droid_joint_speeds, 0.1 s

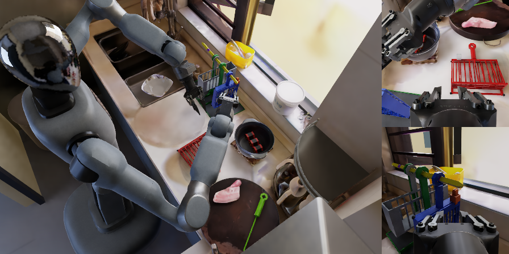R joints -9 42 -28 94 65 -21 -3, 665 -71 414, 70 63 -35, 65 -76 -4, 32. L joints 134 59 -88 -92 -77 22 27, 509 -62 360, 10 -61 -79, -99 -10 -5, 34. Camera 57 -670 1413, 29 45 -84, 84 -54 0

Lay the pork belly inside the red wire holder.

[0.37, -0.13, -0.06, 0.15, 0.70, -1.00, 0.58, 0.58, 0.34, 0.60, -0.13, 0.36, -0.22, 0.07, -0.23, 0.67]
